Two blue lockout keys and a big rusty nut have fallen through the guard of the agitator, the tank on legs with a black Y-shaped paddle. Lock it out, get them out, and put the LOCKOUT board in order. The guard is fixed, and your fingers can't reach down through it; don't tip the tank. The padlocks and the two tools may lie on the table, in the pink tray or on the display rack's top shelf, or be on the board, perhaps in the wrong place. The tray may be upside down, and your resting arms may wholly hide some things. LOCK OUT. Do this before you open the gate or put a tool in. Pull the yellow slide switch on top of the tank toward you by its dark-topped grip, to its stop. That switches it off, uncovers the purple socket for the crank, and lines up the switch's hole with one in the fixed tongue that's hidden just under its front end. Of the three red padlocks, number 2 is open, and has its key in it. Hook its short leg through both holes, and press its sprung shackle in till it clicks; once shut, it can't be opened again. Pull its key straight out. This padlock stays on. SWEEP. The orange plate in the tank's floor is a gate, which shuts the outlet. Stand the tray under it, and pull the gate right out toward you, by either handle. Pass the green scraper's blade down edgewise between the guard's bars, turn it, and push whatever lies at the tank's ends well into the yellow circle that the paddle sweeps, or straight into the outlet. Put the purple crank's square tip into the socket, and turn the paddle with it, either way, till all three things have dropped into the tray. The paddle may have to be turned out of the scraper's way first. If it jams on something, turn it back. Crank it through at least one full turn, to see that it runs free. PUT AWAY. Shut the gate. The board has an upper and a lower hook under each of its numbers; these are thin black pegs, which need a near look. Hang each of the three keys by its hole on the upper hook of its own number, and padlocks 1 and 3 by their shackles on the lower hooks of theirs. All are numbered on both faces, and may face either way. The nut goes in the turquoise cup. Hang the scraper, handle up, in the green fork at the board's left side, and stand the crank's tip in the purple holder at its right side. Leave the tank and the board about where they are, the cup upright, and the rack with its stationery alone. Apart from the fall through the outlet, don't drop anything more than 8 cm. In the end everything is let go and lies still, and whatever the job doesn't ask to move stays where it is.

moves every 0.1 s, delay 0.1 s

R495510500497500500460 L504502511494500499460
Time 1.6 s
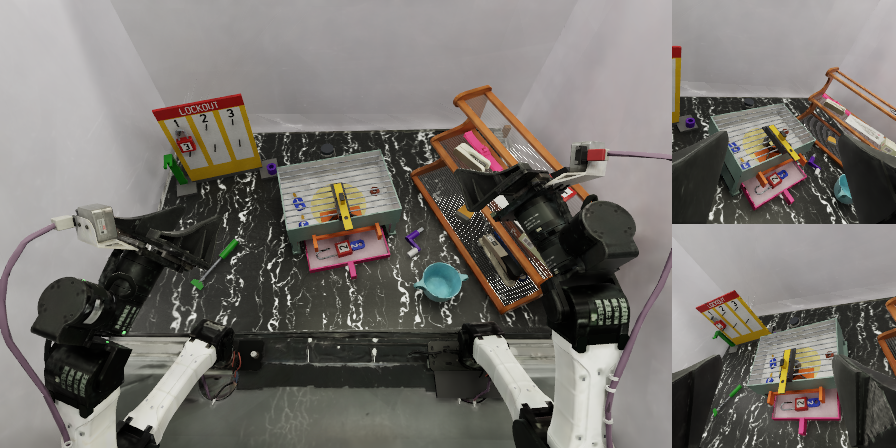C558 R554619350464496593583544534092 L441624333533479592584462461091

R491521500494500501460 L508503523488500499460
R486534501491500501460 L510504527486500498460
R489541503490503501482 L510502526486501498482
R494541505490507500486 L509502517490501498486
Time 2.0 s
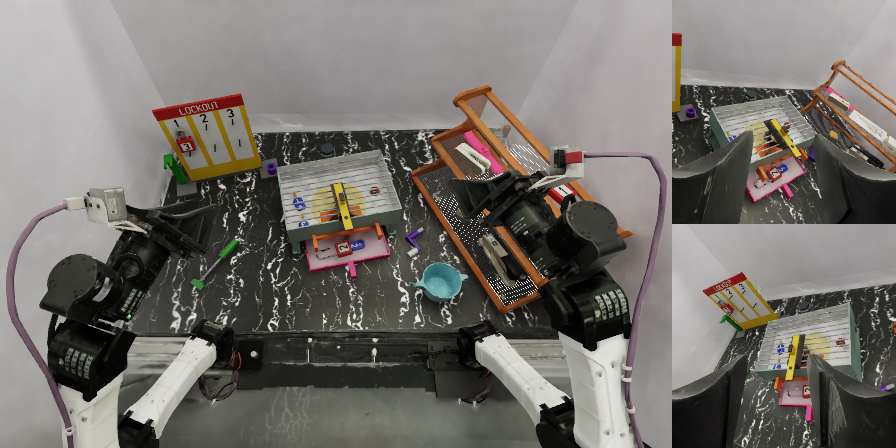C558 R547628349456503590580546538041 L443627341532491594584458467041

R496540506490509500495 L507497507494501497495
R496537506490509500500 L505493503497501497500
R495539505490509499500 L506494508495500497500
R495540505491509499500 L505497516492497498500
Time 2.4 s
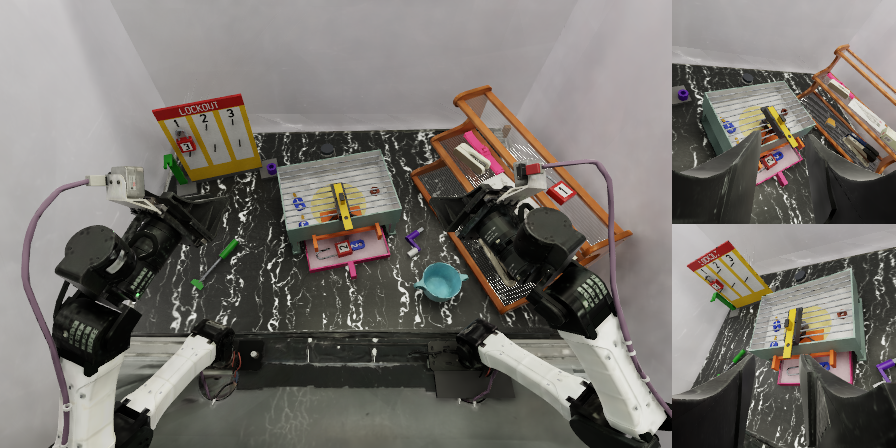C558 R541641350457515589582548531037 L446628343536498593583455467036

R492542505491507498500 L506500522489495498500
R496531504493507499500 L505500518491496498500
R495528505494506499500 L507503520490496498500
R492529504494505498500 L508503521489495498500
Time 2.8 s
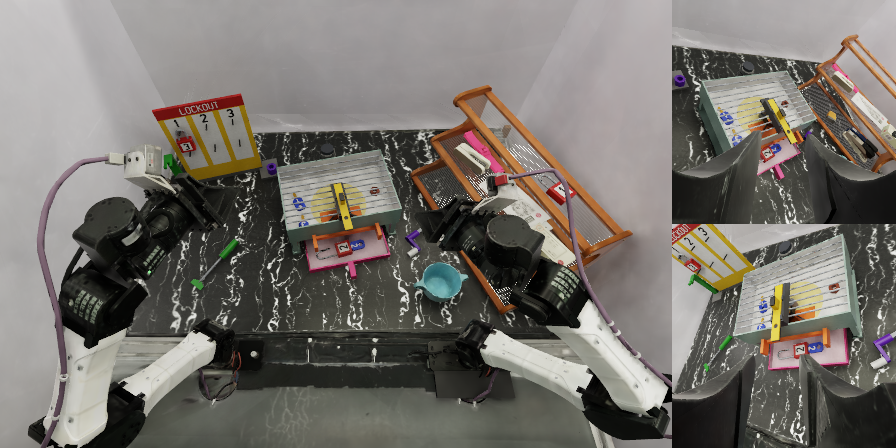C558 R538652350460524589584548525037 L449631349534510594584452474036

R486540504492504496500 L512502523488496498500
R487532504494503497500 L511501519490496499500
R487532505495503496500 L512507520489496500500
R487531505496504496500 L513509519489495500500
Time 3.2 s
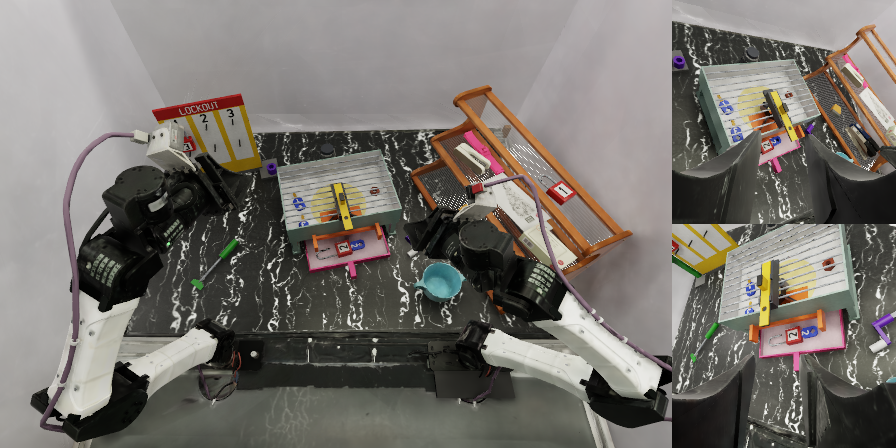C558 R534665350462534586587544521037 L454634357532523592585451483036

R484535505495503496500 L515507521488495500500
R485527504497503497500 L512504517491495500500
R485527506497503497500 L514508518490495501500
R485527505499503497500 L516512517490495502500
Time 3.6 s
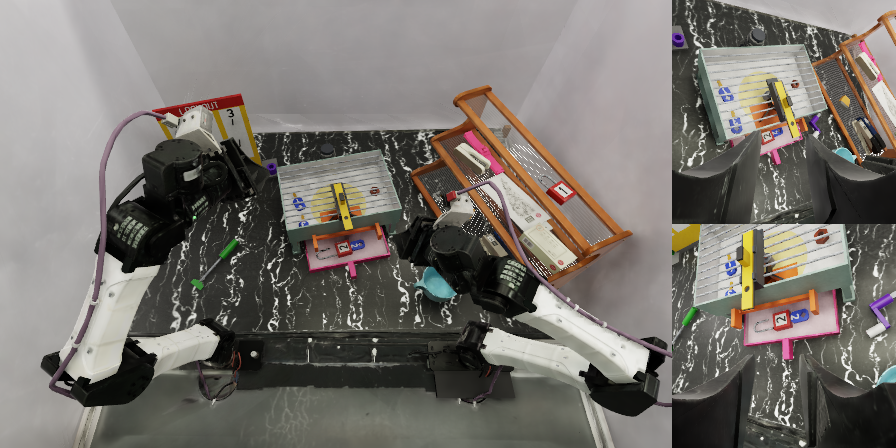C558 R529677350465543583590539518037 L460640364528537588588452492036

R482532505499502495500 L519512518489494503500
R485526505499502496500 L514506515493494502500
R485526505500502496500 L515511515492494503500
R484526506501502496500 L515515513492493504500
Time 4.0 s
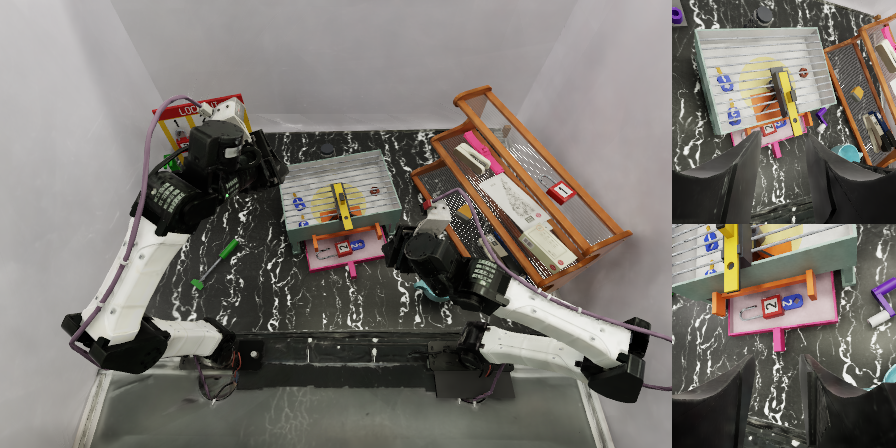C558 R524689351468551580593531517037 L467646370524549583590456500036

R482532505502502495500 L520515515491493505500
R485524505502502496500 L516512513493494504500
R484524506503502495500 L516516512493493505500
R484526506504502495500 L515517510494493506500
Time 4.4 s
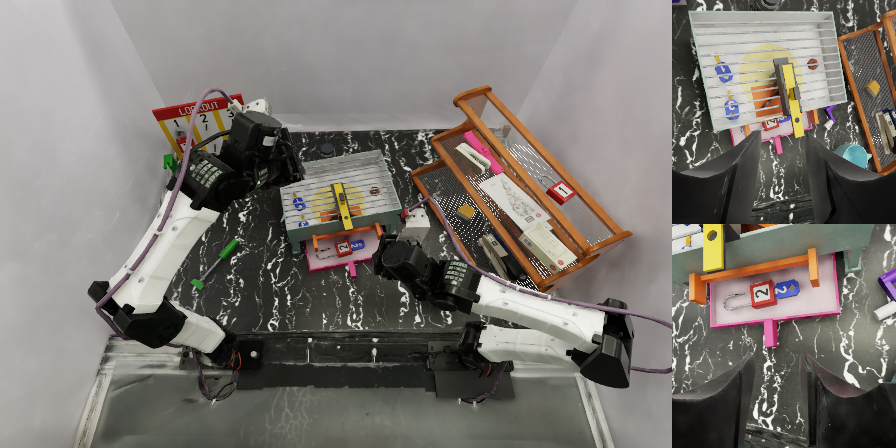C558 R520701350472556578596523518037 L474653374518560578593463507036

R481529506505501494500 L520518511494493507500
R485525505504501495500 L516514510495494506500
R485524506505501495500 L514519509495493507500
R484523507507501495500 L514519507496493508500
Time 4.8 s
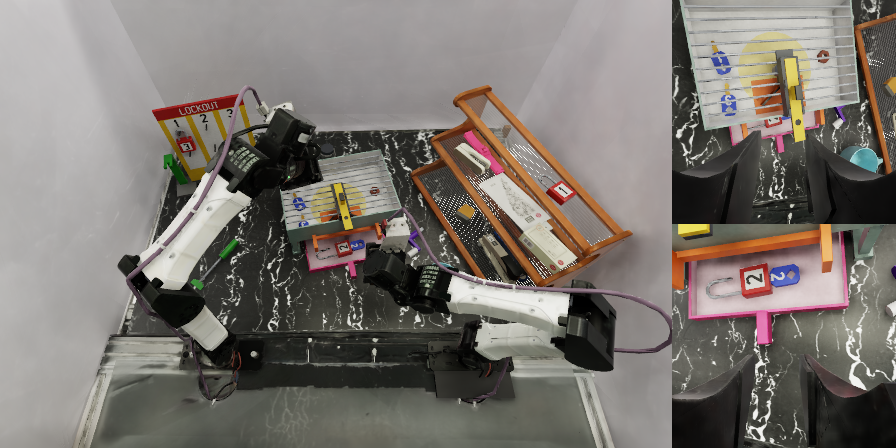C558 R515711350475558577597515520037 L481661378511568573595471512036

R481530507508500493500 L518520507496493509500
R485525506507500493500 L515516506497494508500
R485524506508500493500 L514521505497494509500
R483522507510499494500 L512522503497494510500
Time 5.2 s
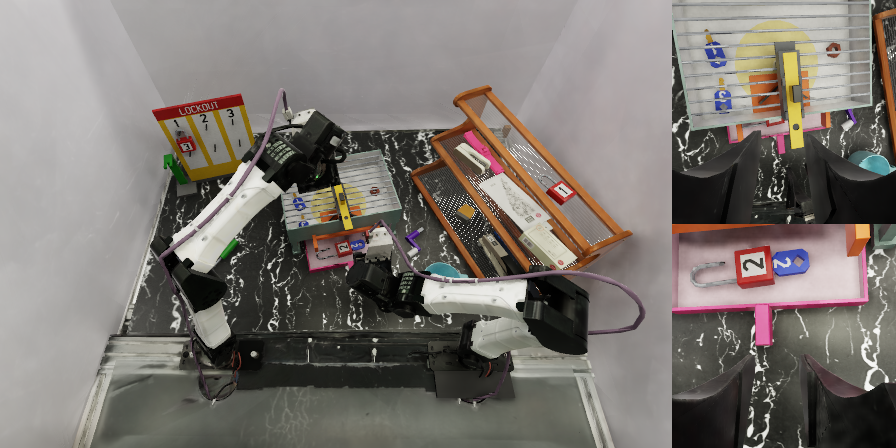C558 R511723351479559578597506522037 L488670380504573568597480517036

R482527507510498492500 L515522503498494511500
R486523506509498493500 L513517503499495509500
R492508507508500496500 L509517501500495509500
R496495507508501500500 L504513500501495508500
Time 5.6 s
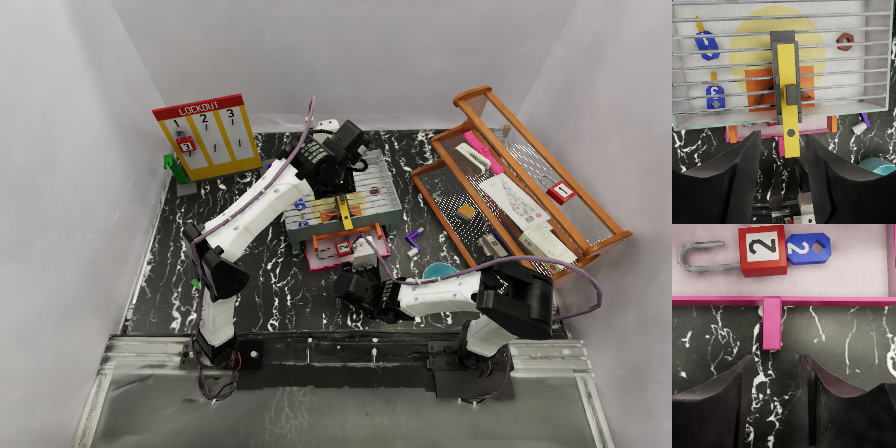C558 R506733351481558579597498525037 L494679380496577564598490519036

R498491506507501501500 L503507500502495507500
R500492504506501500500 L504505500503496507500
R502494503505501499500 L502505501502496507500
R503495502505501498500 L500503500502497506500
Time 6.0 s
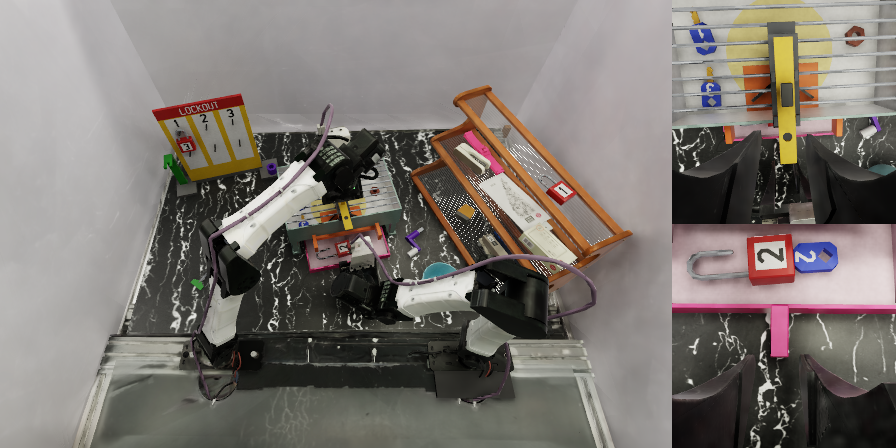C558 R505732352480556581597499525037 L497683380491577563598495520036

R503496502504501498500 L499501500503497505500
R503497502503501499500 L499500500503497505500
R502498502 L499500500503497505500
L500502500502497505500
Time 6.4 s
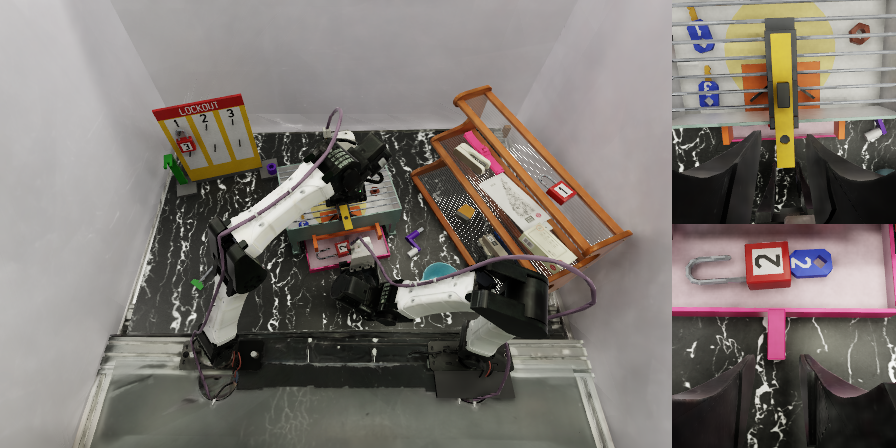C558 R506731353481553583597496524037 L499685380488577562598498521036

L499500500502497505500
L497496500503497504500
L496493500504498503500
L494492499504498503500
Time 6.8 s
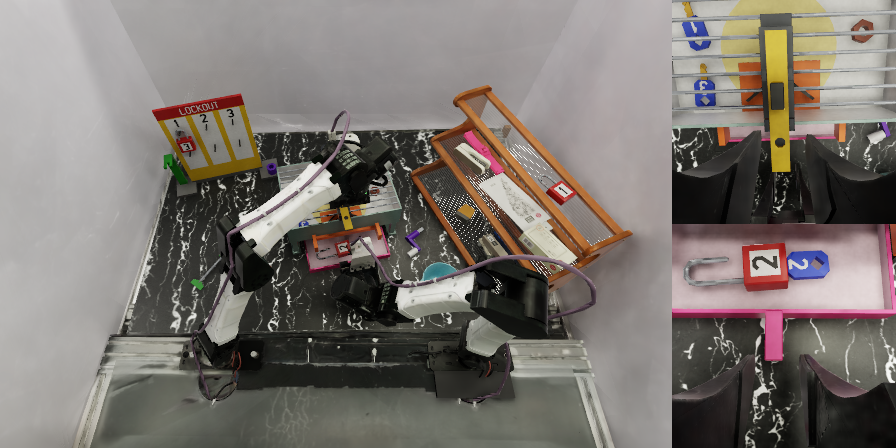C558 R506731353482553583597496524037 L500687380486578561598500522036

L494492499504498503500
L494492499503498503500
L495493499503498502500
L496493500
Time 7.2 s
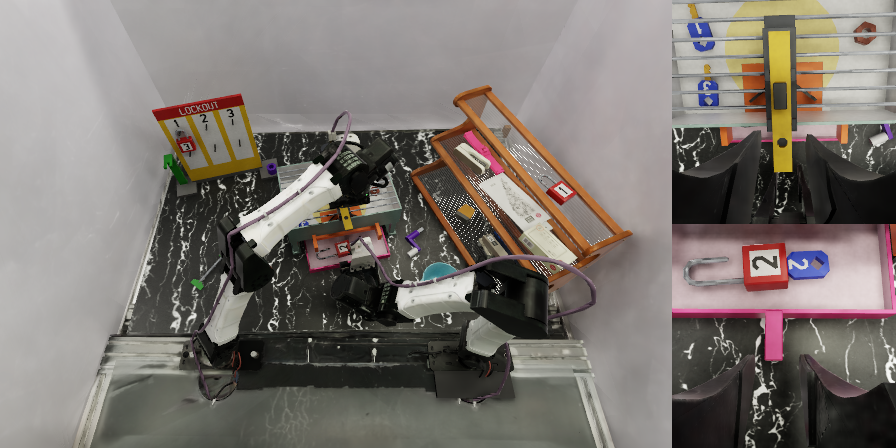C558 R506731353482553583597496524037 L499686380484576563597501523036

L498496501
L499497500
L500498500
hold
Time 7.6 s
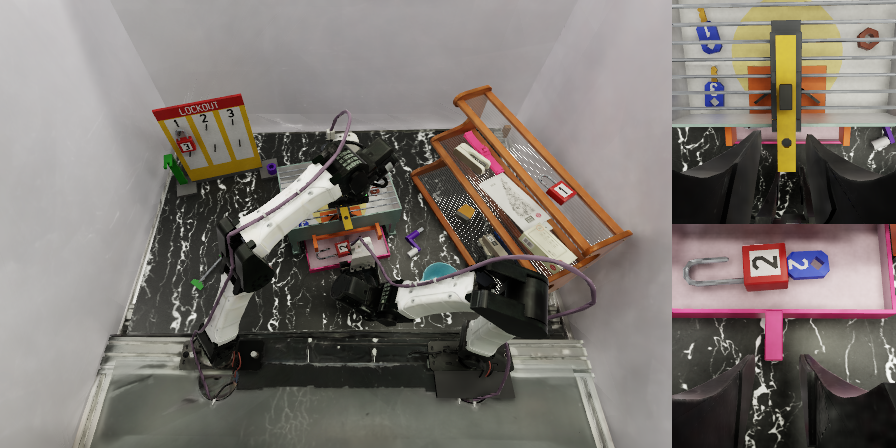C558 R506731353482553583597496524037 L498685380483575564597502524036

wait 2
R496503506 L501506506501501499500
R494507511 L500512511
R493507511 L500513511501501498500
R493511512499499500500 L500510514502501497500
R492512510 L500504515503502495500
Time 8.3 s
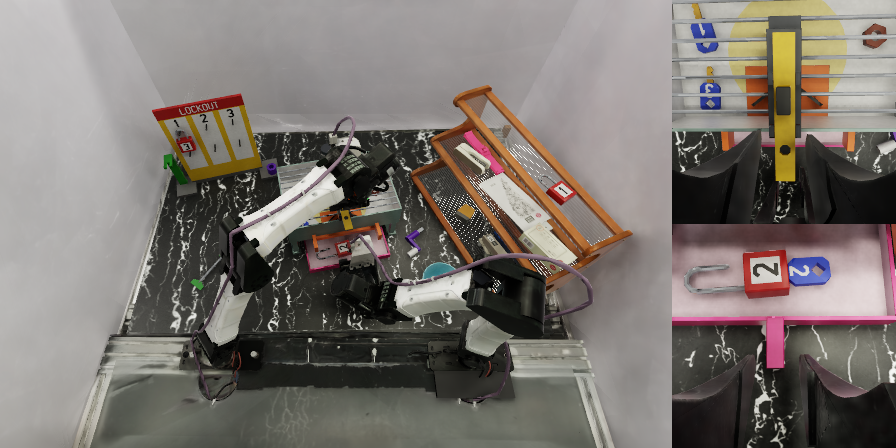C558 R505732355482552583597497523037 L499691381482576563597504524036

R491511509 L499501515503502495500
R492511507 L499500514503502495500
R494510505 L500500512502502496500
R494509504 L501501510501502496500
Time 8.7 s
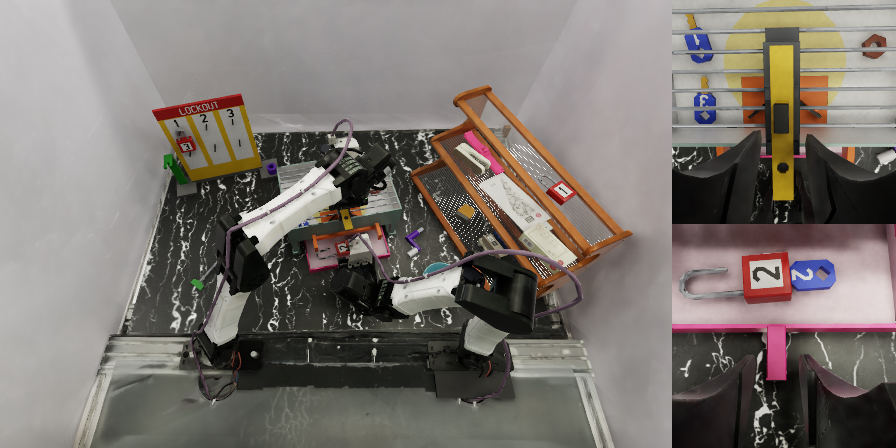C558 R504734357481552583597497524037 L498693384483574565597502524036

R496510503 L500502510501502497500
R497512502 L499504510500502497500
R498511501 L498503507500502497500
R499510501 L499501505500502497500
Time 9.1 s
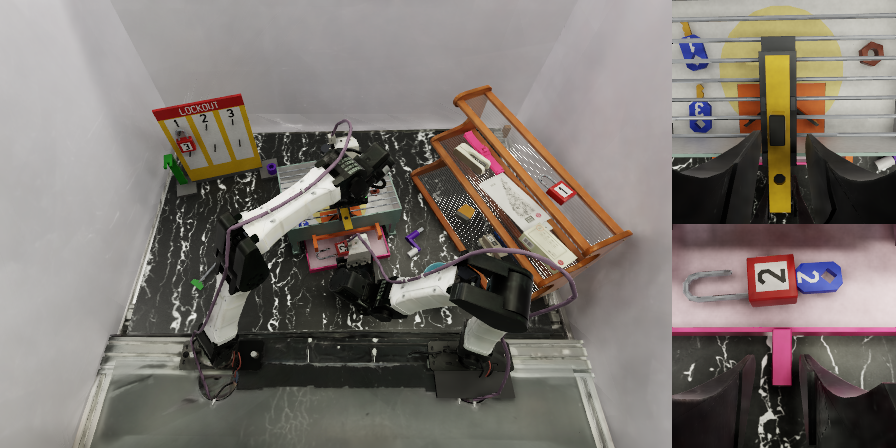C558 R503735357480552583597499524037 L498695386483574565597501524036

R500509501 L500499503500502497500
R501509500 L500496503500502497500
R501509500 L500496502500502497500
R501509500 L500496502500502497500
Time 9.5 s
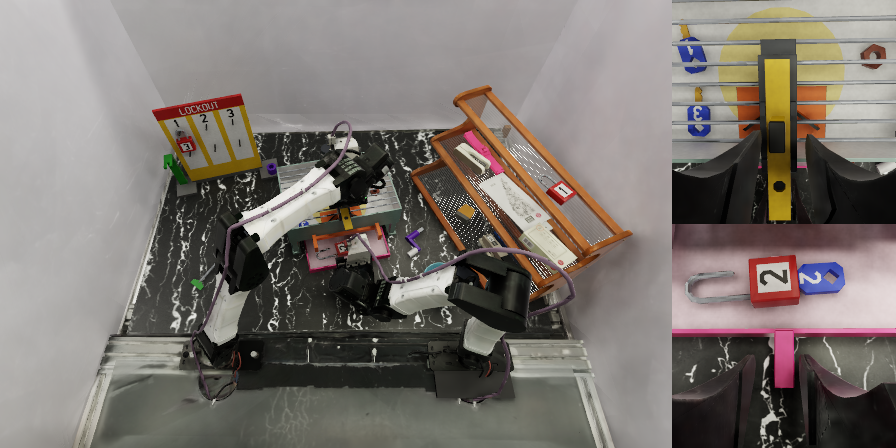C558 R503735357480551583597499524037 L498695387483574565597501523036

R502509500 L500496502500502497500
R501505500 L500497501
hold
hold
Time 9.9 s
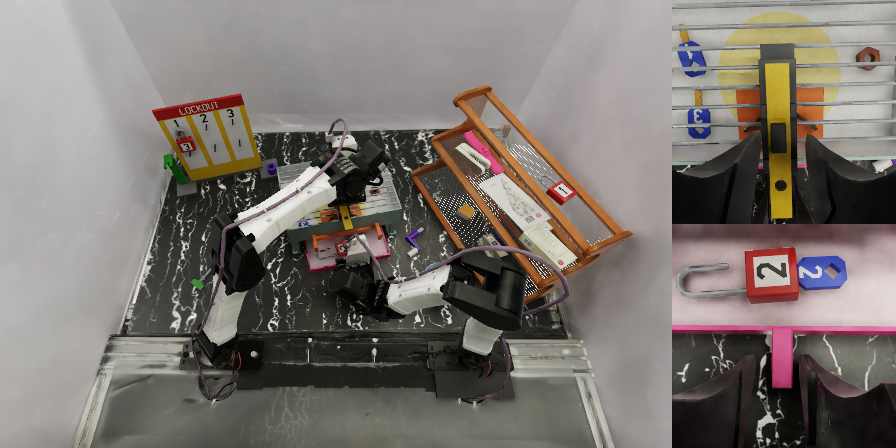C558 R503737357480553582597497525037 L498694387486574566598498522036

L501503499
L500502500
hold
R500500500500500501464 L500501500499499501464
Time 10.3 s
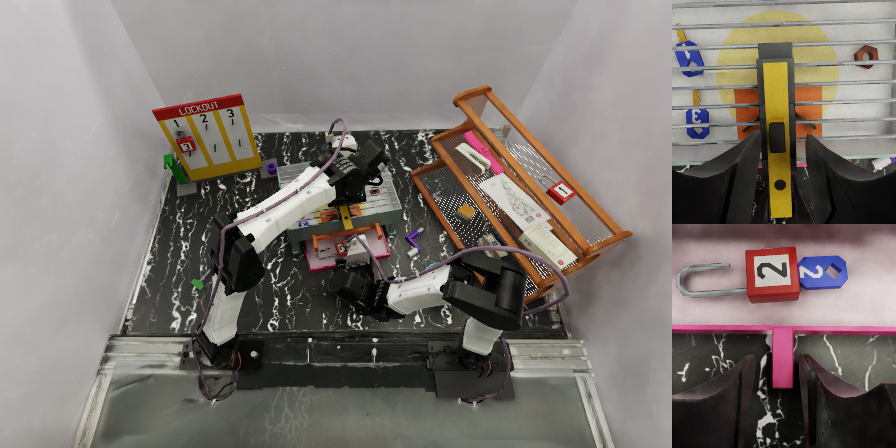C558 R503737357480553582597497525037 L498694387487574566598498522036

R500500500500500501464 L500501500499499501464
R501500500500500501475 L500501500499499501475
R500500500500500500485 L503501501500500499489
R500500500500500500485 L503500501500500499488
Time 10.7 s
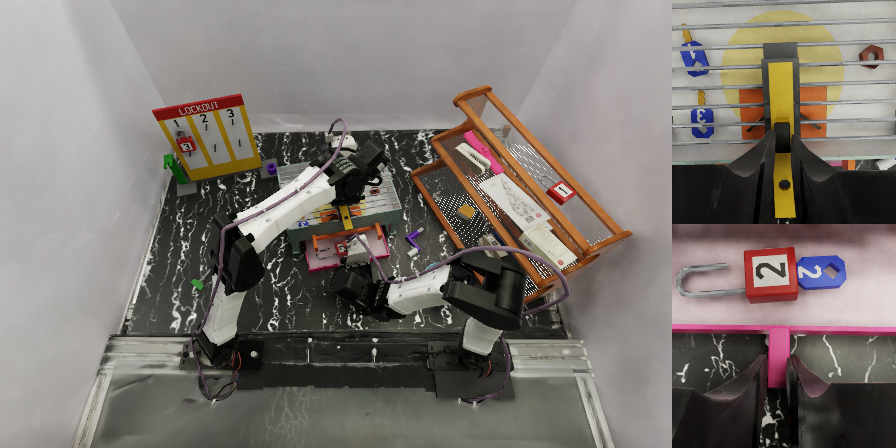C558 R503737358480553583597498525016 L497694387486574566598500522012

R500500500499500500485 L503501501500500499488
L503501501
L503500501
L503500501
L503500501
L503500501
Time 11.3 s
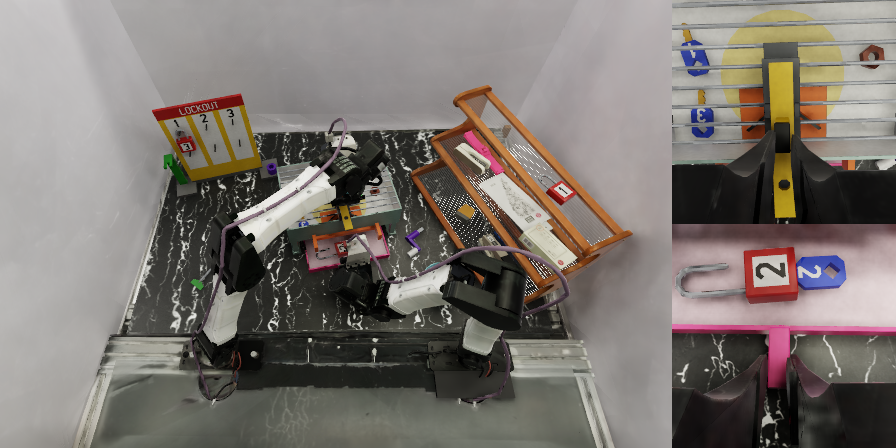C558 R503737358480553583597498525016 L497694387485574565598500522012

L502500501
L502500501
L502500501
L502500501
L502500501
L502500501
L502500501
L502500501
L502500501
L502500501
L502500501
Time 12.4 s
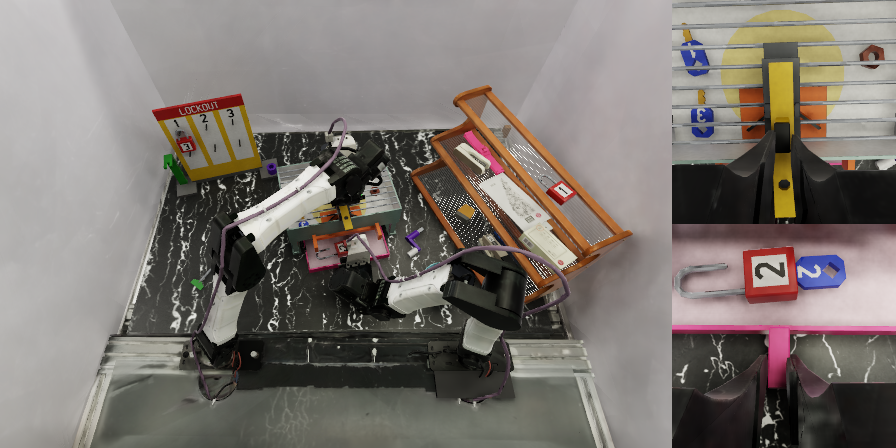C558 R503737358480553582597498525016 L497694387485574565598500522012

L502500501
L502500501
hold
R500500495 L502501496
R501500492 L503501490
R503500485 L504501485
R505500480 L504502481
R507500471 L505502476
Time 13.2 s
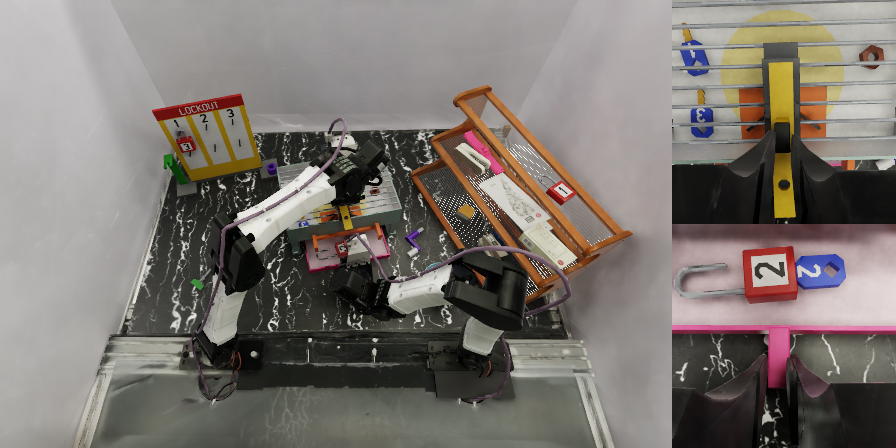C558 R504737356480554582597498525016 L497694387485574566597499523012

R510500465 L506502471
R512499462 L505502473
R514499463503502501490 L504502478
R515498467504503501490 L503502481
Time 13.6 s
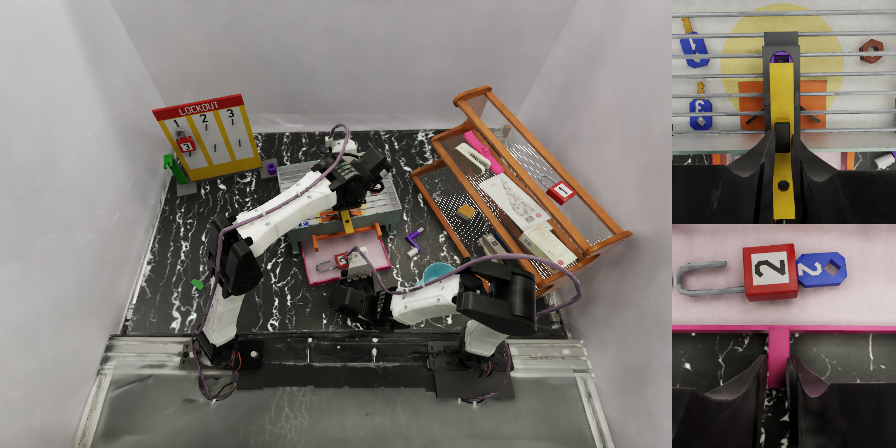C558 R504737345478556580596498528016 L498694384485573567597499523012

R515498472504504501490 L503502483
R514498477504504501490 L503502483
R512497486504504501490 L503502483
R511497490504504501490 L502502485
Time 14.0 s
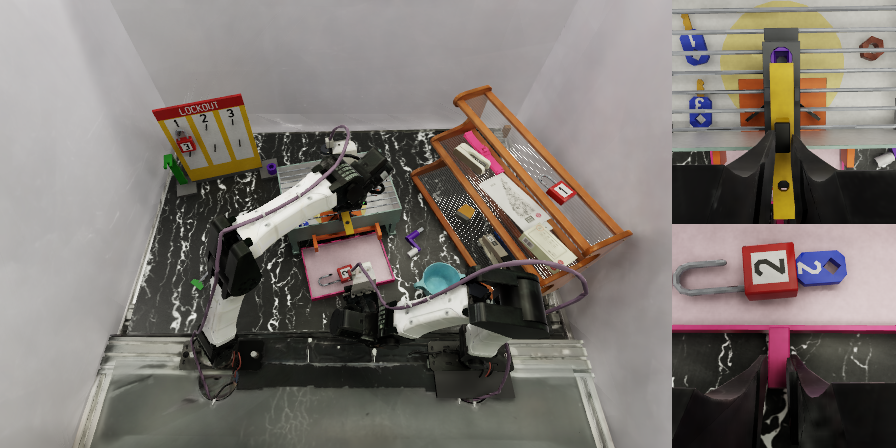C558 R506737336479556580596498527016 L498694382485573567597499523012

R509497491504503501490 L501502490
R507496491505503501490 L500502495
R506496491505503502490 L500501495
R504496491504502502490 L500502495
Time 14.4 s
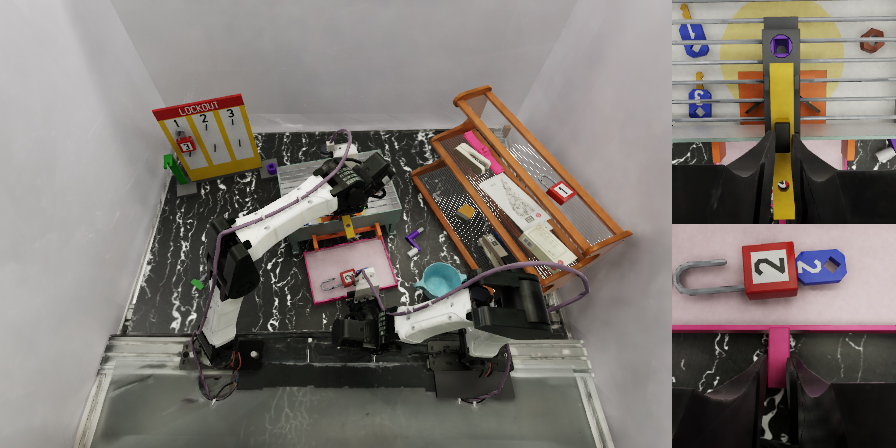C558 R508737334480556580597498526016 L499694381485573567597499523012

R504496492504502502490 L500502495
R503496492504502502490 L500502495
R502496494504502502490 L500501495
R501496497504501502490 L500502495
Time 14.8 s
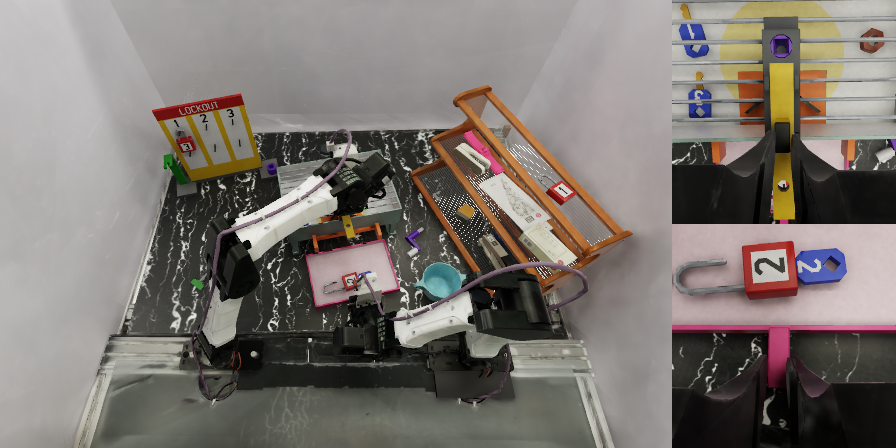C558 R509737331480556580597498525016 L499694381485573567597499523012

R500496500504501502490 L500502495
R499496501504501502490 L500501495
R499496501504501502490 L500501495
R499496501504501502490 L500502495
R499496501504501502490 L500501495
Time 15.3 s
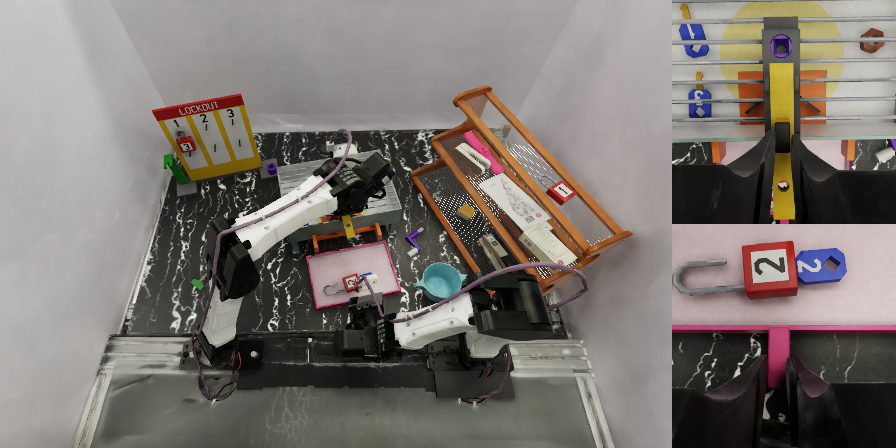C558 R509737330481556581597498525016 L499694381485573567597499523012

R499496502504501502490 L500501495
R499496503504501501490 L500501495
R499496503504501501490 L500502495
R499496504504501501490 L500502495
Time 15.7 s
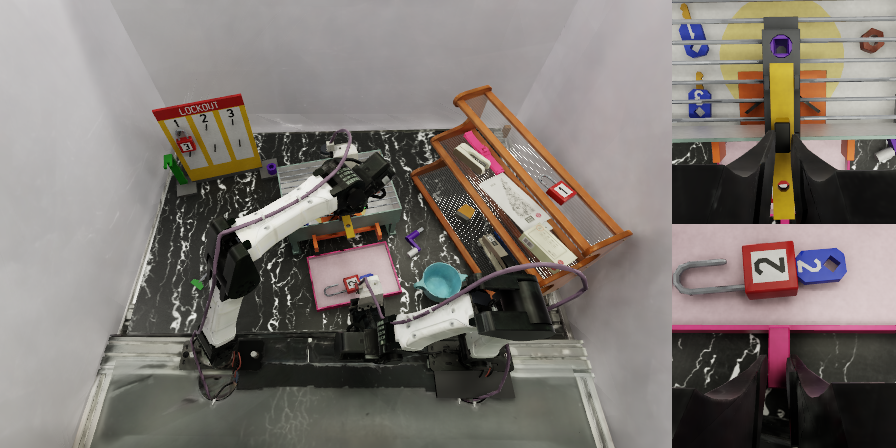C558 R510737330481556581597498525016 L499694381485573567597499523012

R499496504504501501490 L500502495
R499496504503501501490 L500501495
R499496504 L500502495
R499496504 L500502495
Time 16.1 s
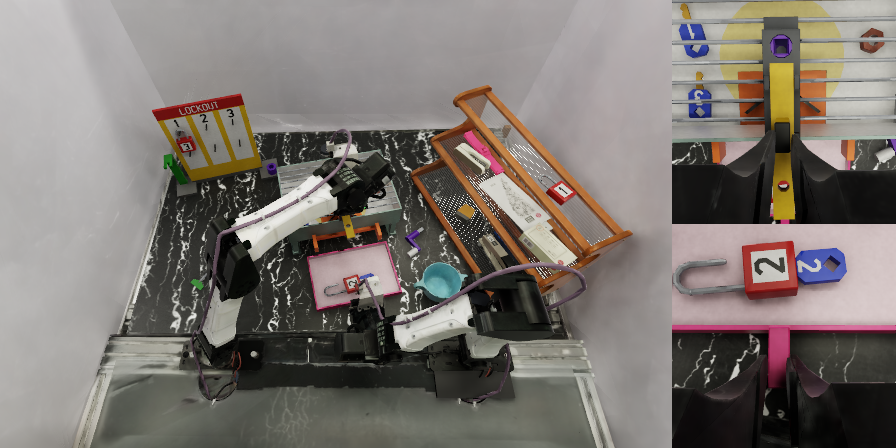C558 R510737330481555581597498524016 L499694381485572567597499523012

R499496503 L500501495
R499496503 L500501495
R499497503 L500501495
R499497502 L500502495
R498498502 L500502495
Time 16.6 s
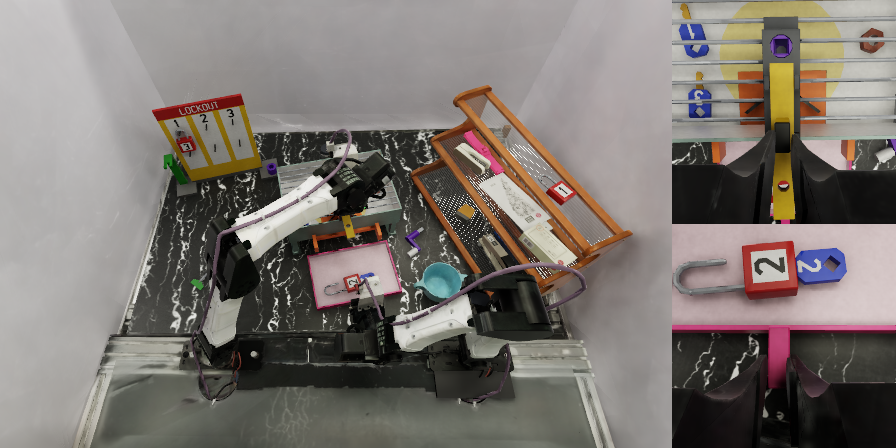C558 R510737330481554582597497524016 L499694381485572567597499523012

R498499501 L500502495
R498499501 L500502495
L500501495
L500501495
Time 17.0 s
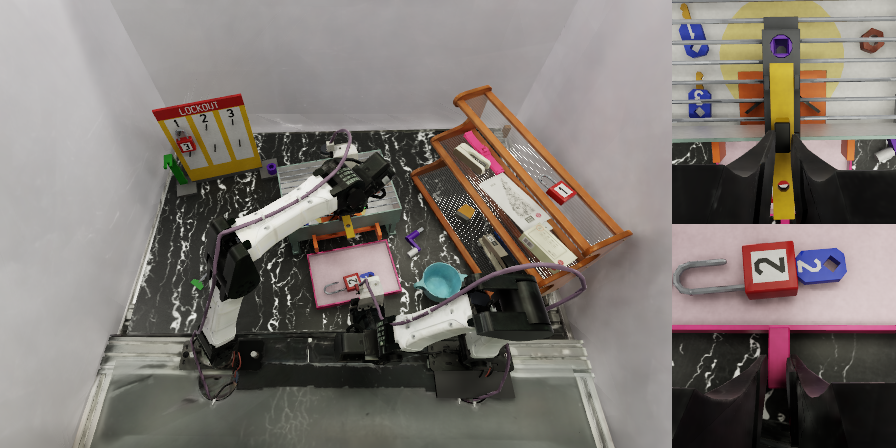C558 R509736331481553582597498524016 L499694381485572567597499523012

L500501495
L500502495
L500502495
R500500499500499499540 L500502495497500500525
R500500499500499499540 L500501495497500500525
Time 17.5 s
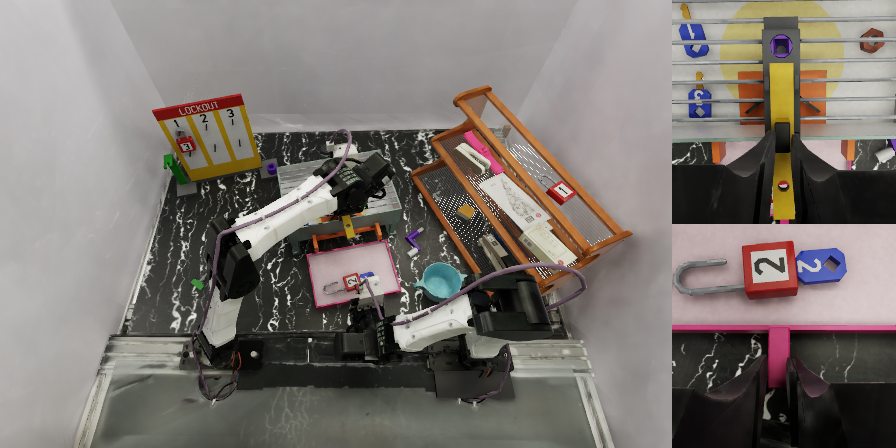C558 R509736331481552583597498524018 L499694381485573567597499524012

R500501498499499499540 L500502495498500500523
R501506495495498498508 L491499503500499504500
R501508494494498498500 L483497511502497506500
R501508494494498498500 L483497511502497506500
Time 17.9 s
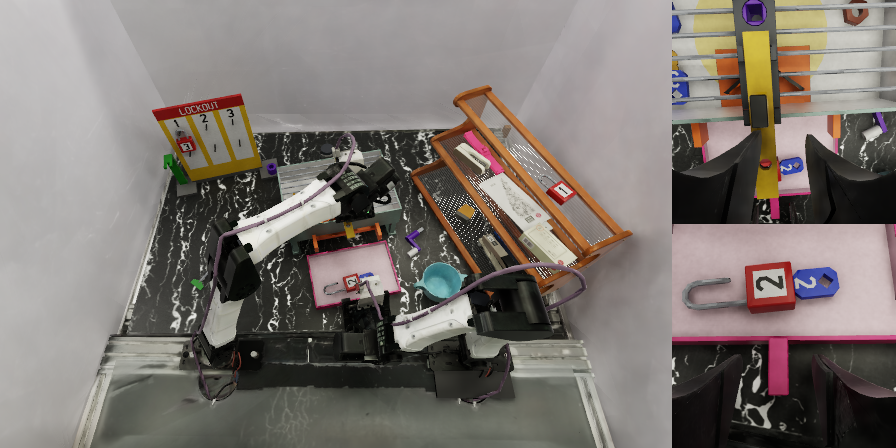C558 R509734333481548586597498523059 L503695377491576564598495520036

R501508493494498498500 L485497510503498506500
R501507494495498499500 L488496509503498505500
R501506495496499499500 L493496506503499504500
R502504497 L497497503502500503500
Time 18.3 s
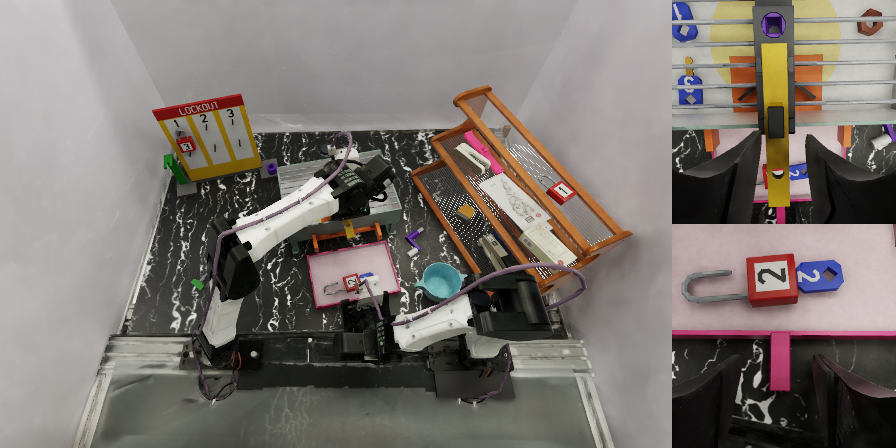C558 R509736331480552583597498524059 L500695378486575564597498523036

R502502499 L500499502
R502486500 L502488496
R502471501 L503476490500501500500
R500467500498495496500 L496465490504507498500
